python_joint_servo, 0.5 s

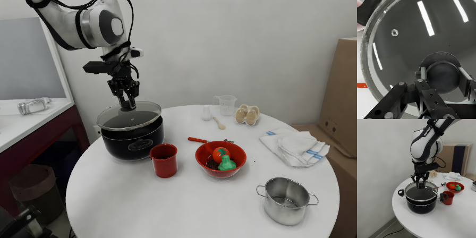R joints 3 35 14 -104 -12 137 22, 626 182 189, -1 0 -100, -3 100 0, 45. Camera 141 -357 456, 75 49 -44, 51 -86 -8
arm.servo_j([0.061, 0.607, 0.239, -1.809, -0.217, 2.390, 0.390])
arm.gripper.move(0.045)

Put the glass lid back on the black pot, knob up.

arm.servo_j([0.062, 0.613, 0.237, -1.808, -0.217, 2.405, 0.390])
arm.gripper.move(0.004)
